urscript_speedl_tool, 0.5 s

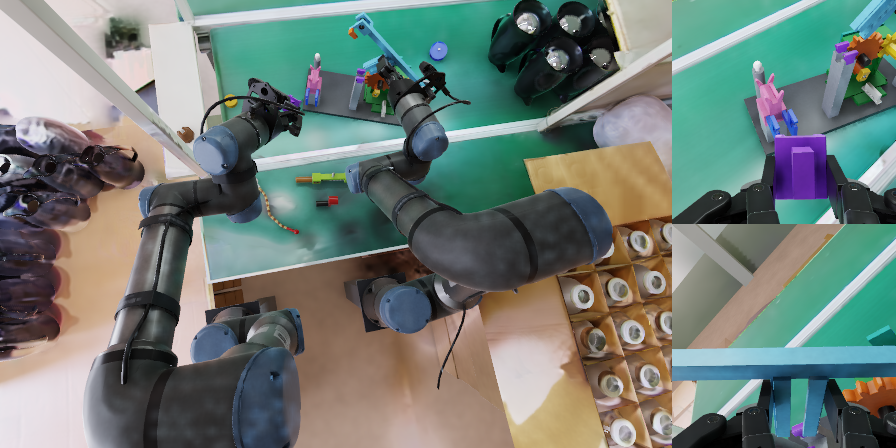R 199 744 550, -21 38 90, 74 67 -11, 37. L -54 733 405, 38 65 66, 87 0 -49, 34. Camera 994, 8 99 15, 100 -8 0

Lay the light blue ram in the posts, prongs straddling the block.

speedl(in_tool([-0.014, 0.062, 0.008, -0.07, 0.00, -0.12]), a=5) # right
rq_move(255) # right
speedl(in_tool([0.000, 0.000, 0.000, 0.00, 0.00, 0.00]), a=5) # left
rq_move(255) # left
